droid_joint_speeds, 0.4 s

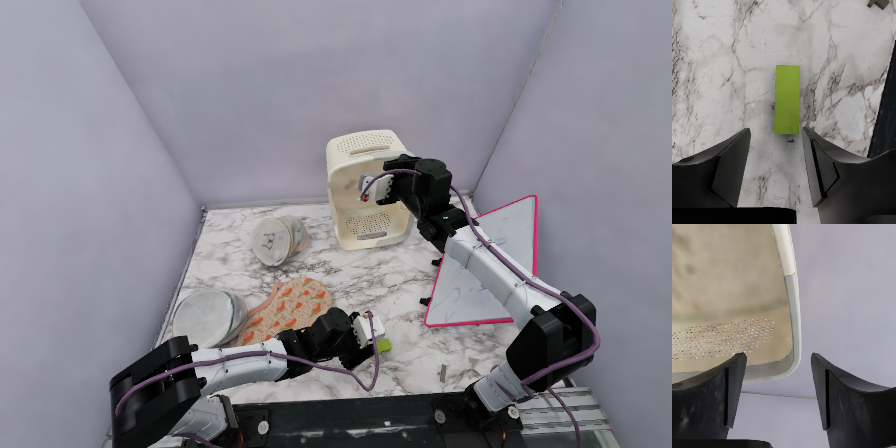R joints 21 93 86 0 3 -81, 508 -167 363, 95 29 -15, 18 -11 98, 63. L joints -64 86 37 14 9 5, 161 -47 59, 23 -78 -58, -96 -29 2, 52. Camera -66 15 822, 65 -1 -76, -5 -100 -3

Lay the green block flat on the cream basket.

[-0.01, 0.00, -0.01, -0.02, -0.02, 0.02, 0.30, 0.02, 0.00, 0.01, -0.02, 0.01, 0.00, 0.43]
